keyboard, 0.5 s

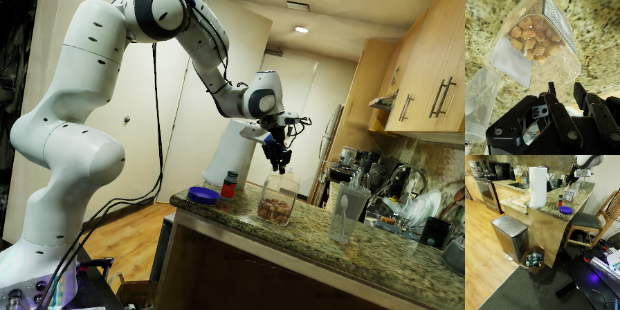R 220 185 1073, 43 87 23, -53 3 85, 32. Camera 351, 4 16 99, 97 -26 0

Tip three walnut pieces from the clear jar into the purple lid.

> r1 s1 x1
